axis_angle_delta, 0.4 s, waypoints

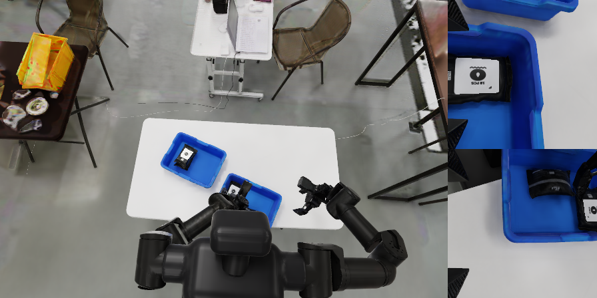R 308 -325 135, -2 41 -91, 92 -35 -18, 104. L 350 -10 58, 49 7 -87, -34 -91 -26, 104. Camera 23 33 1507, 37 2 -93, 6 -100 1

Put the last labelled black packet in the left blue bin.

right position: 0.0 0.0 0.0; rotation: 0.85 0.48 -0.24 0.1; gripper: 10.4
left position: 1.6 -1.5 -4.5; rotation: -0.93 0.31 -0.19 3.6
